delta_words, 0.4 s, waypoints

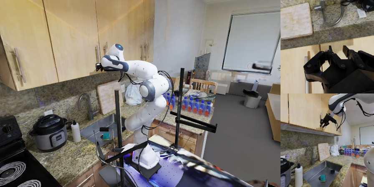R -366 249 1295, -61 59 53, -71 -10 -70, 40. Camera 883, 0 34 94, 100 0 0

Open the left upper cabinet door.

R right 20 up 96 away 2 tipaway 7 cw 1 tipright 1 open 1
